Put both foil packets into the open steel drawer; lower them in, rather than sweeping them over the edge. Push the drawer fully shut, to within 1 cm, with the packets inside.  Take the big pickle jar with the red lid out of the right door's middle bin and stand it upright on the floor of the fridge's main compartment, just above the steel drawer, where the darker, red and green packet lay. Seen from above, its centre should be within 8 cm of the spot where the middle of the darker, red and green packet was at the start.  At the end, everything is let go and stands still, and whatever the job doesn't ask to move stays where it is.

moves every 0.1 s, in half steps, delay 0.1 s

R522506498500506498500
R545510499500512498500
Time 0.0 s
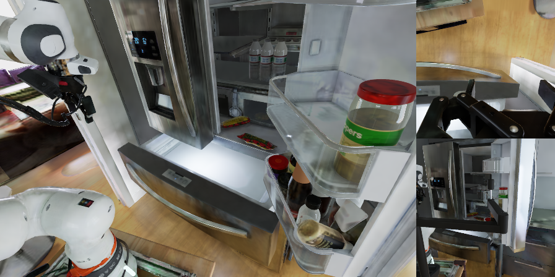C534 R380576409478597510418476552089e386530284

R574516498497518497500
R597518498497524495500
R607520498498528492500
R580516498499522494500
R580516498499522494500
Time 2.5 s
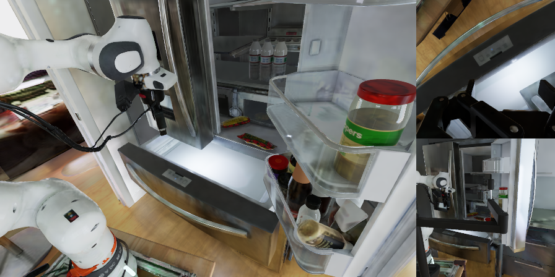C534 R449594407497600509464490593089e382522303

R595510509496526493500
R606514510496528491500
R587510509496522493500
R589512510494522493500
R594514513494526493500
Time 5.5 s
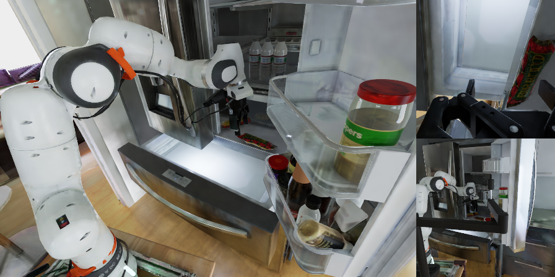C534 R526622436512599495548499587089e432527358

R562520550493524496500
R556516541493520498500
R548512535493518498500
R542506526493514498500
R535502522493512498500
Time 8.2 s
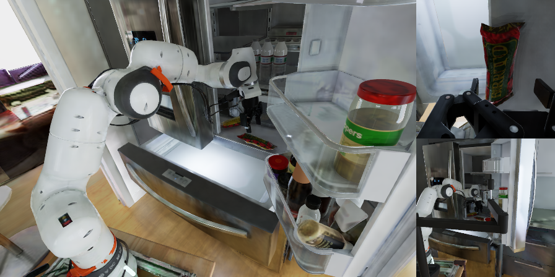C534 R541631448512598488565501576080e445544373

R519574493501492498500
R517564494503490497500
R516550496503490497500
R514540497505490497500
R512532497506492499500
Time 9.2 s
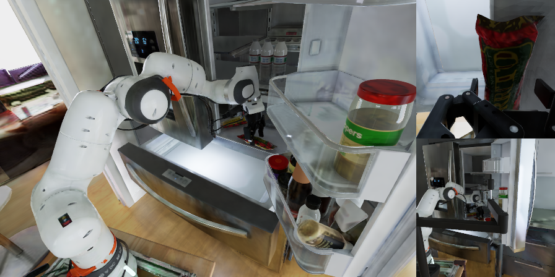C534 R544647446513598486564502577080e448549376

R506518499506492499500
R506512499506492499500
R504508499506492499500
R504506499506492499500
R504506499506494499500
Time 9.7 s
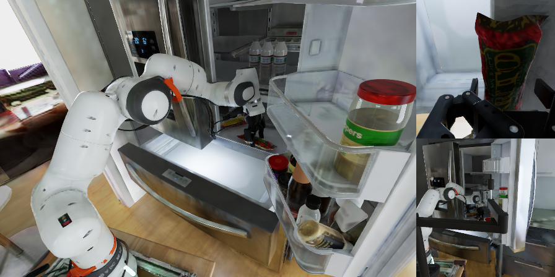C534 R544649446513598487563502578080e449549376

R504506499506494499500
R501504498504494499500
R497502497
R494498500
R492494500
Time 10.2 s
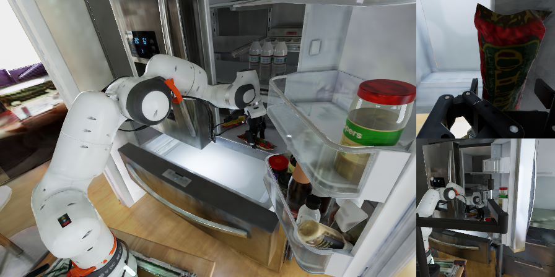C534 R546650446515598488561500580080e449549375

R492492500
R492492500
R496496499
R498500499
R500502500
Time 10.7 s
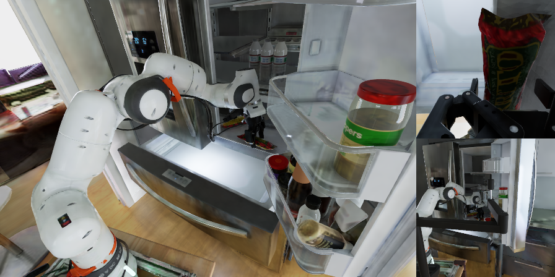C534 R545649446515598489560500580080e449548375

hold
hold
hold
R500502502500502502460
R500502502500502500460
R500502502500502500460
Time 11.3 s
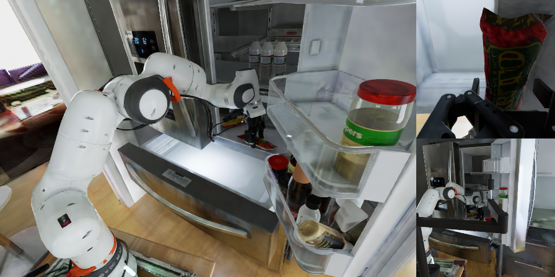C534 R545649446515598489560500580073e449548375

R500502502500502500460
R500502502500502500460
R500502502500502500460
R500502502500502502461
R500502502500502502460
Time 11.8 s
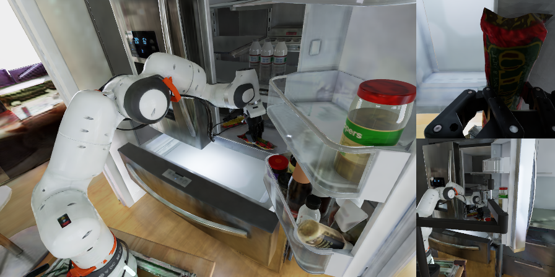C534 R545649446515598489560500580040e449548374

R500502502500502502460
hold
hold
hold
hold
hold
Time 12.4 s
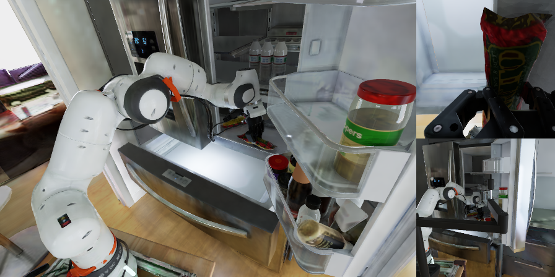C534 R545649446514598490561499579040e449548374

hold
hold
hold
hold
hold
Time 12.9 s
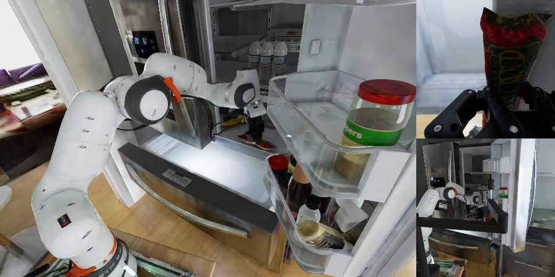C534 R545649446514598489561500579040e449548375

hold
R497468497
R494432491
R481420468500504498490
R467412444500506498490
R454416423501508498490
R441458414500510498490
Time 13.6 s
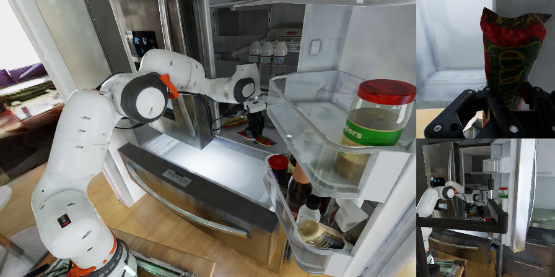C534 R544642444514598489562500578040e447545373

R431500414500512498490
R428534421501512496490
R444532442502508493490
R450540451502508493490
R454544458502508491490
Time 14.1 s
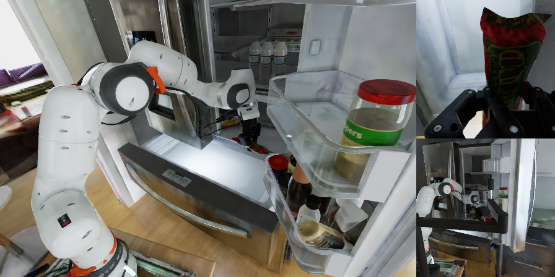C534 R535646434511599487568502573040e442538368

R453552460502508491490
R462536464501506489490
R464540466501504489490
R469546467501504489490
R469556467501504489490
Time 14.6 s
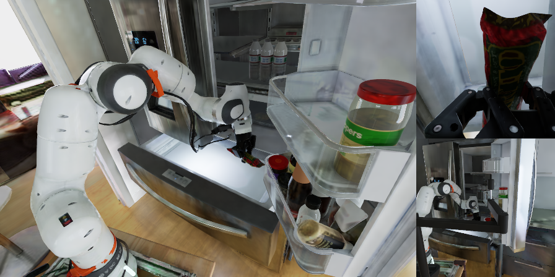C534 R529659430510599487573502569040e441537369

R476544471501502489490
R483552473499500490490
R488560476499500490490
R490570478499500490490
R495556481499498490490
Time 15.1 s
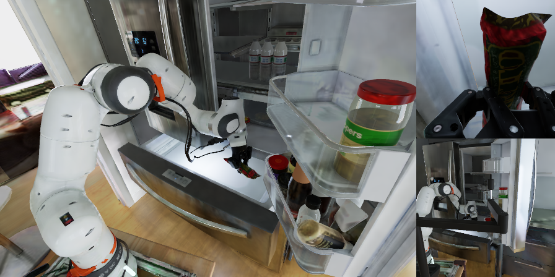C534 R524672426510599487575501566040e442539371

R499560482499498490490
R502560485501496489490
R504560484502496491490
R504554484502496491490
R505544486500496492490
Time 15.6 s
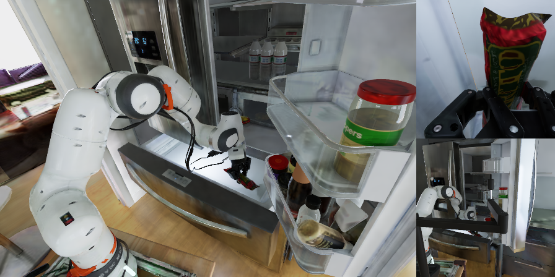C534 R522687424510599486576501565040e445545375

R506532490502496491490
R509522494502496491490
R509514496502496491490
R510508498502496491490
R510504499502496491490
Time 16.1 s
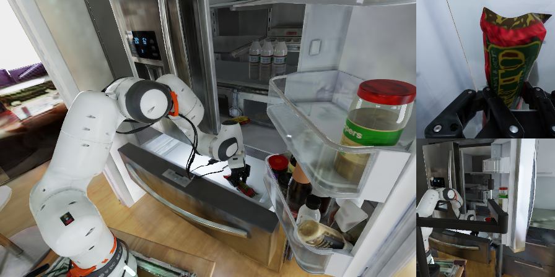C534 R522696422510599486576501565040e448550377

R512502499502496491490
R512502499502496491490
R512504499502496491490
R510502499502496491490
R510502499500496492490
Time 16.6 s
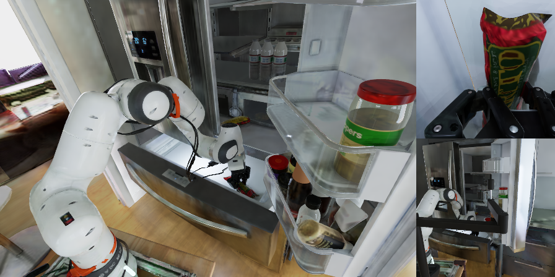C534 R522698422511599486576501565040e448551378

R510502498500496494490
R510502498500496494490
R510502498500496494490
R508502498500496494490
R508502498500496494490
R503500497499496496490
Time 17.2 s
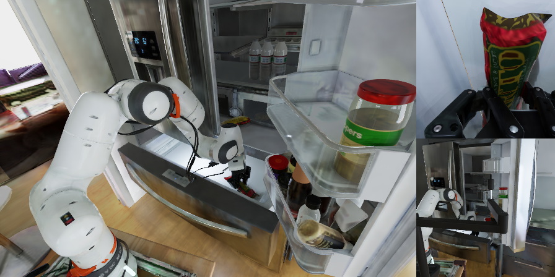C534 R523698423512598487576499565040e448552378

R501500496
R501500496
R501500496
R501500496500498498522
R499500494500500498522
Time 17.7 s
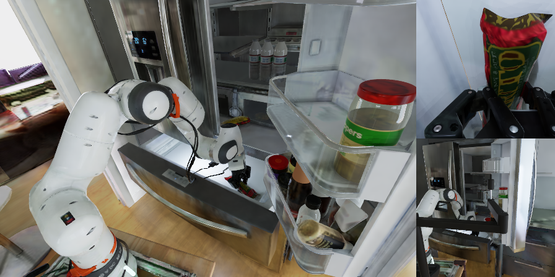C534 R523698423513598487575499566040e448552379

R499500494500500498522
R497498497500500500516
R496492499502500500507
R496488501
R496488499
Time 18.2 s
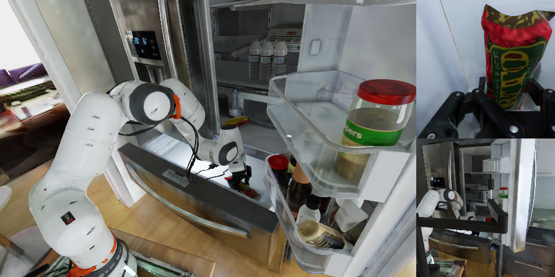C534 R524700422514598487575498567062e449553379

R493490498
R493490498
R495490497
R496492499
R496496499
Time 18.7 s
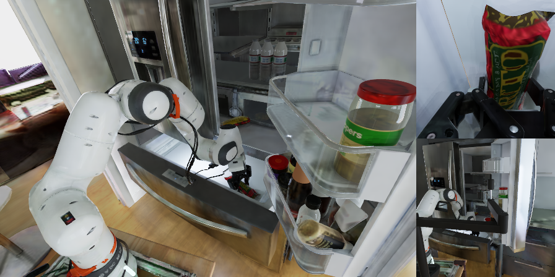C534 R523699422514598487575498566062e448552379

R499470502
R500444506
R501400510
R498368509
R496348507497496505500
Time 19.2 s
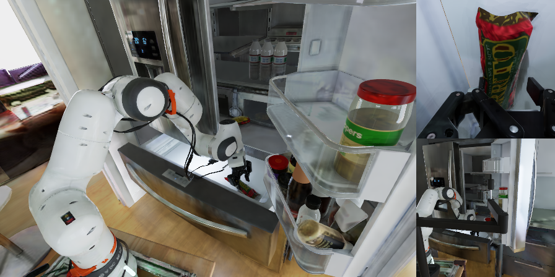C534 R524690424516598489575495566062e446547376

R496340507500492506500
R501342510506480509500
R504350516511470512500
R504370526519462516500
R505386536523458519500
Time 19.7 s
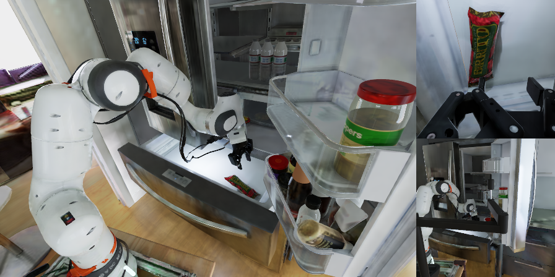C534 R527661428516598494569493572062e438534366

R506408554526454520500
R506424571528454520500
R506440587528454520500
R505452600528454520500
R505468583520464515500
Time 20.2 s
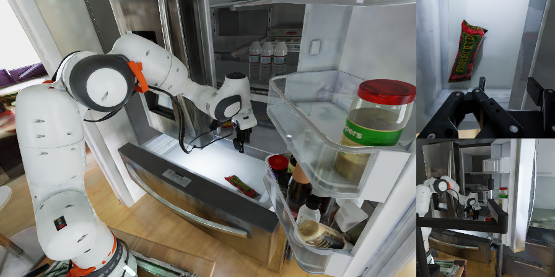C534 R527642438507599515547484587062e437530359

R508478589520464515500
R510486596523462517500
R511492590520466515500
R515492597523466517500
R514490604525464516500
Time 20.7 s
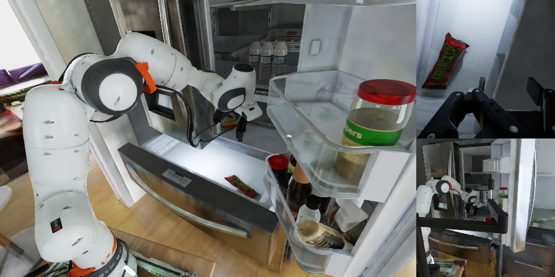C534 R526637449500597524532477592062e440532360

R513490598523468517500
R514488602525466516500
R513486608527462518500
R513486600525466516500
R516486601525466516500
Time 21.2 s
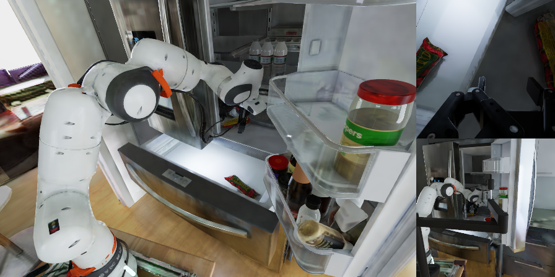C534 R525633464489594533516469594062e447539364

R516488595524468514500
R515488591524470514500
R514490581522474515500
R514492571522478513500
R513492561520482513500
